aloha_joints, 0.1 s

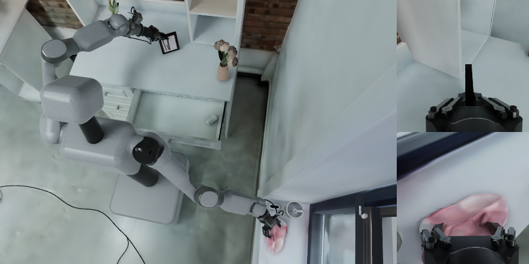R joints -89 48 70 24 99 -8 30, -214 -878 30, -36 -51 -78, -81 59 -1, 78. L joints -45 -74 92 -59 -99 22 28, 714 -83 489, 35 -65 -67, -88 -47 0, 13. Camera -256 -545 1764, 32 13 -94, 19 -98 -7
[-0.781, -1.287, 1.611, -1.032, -1.726, 0.377, 0.488, 0.15, -1.547, 0.844, 1.223, 0.415, 1.729, -0.134, 0.527, 0.89]

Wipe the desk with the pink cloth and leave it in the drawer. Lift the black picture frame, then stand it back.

[-0.780, -1.287, 1.611, -1.032, -1.726, 0.377, 0.488, 0.00, -1.544, 0.851, 1.222, 0.408, 1.727, -0.133, 0.529, 0.41]
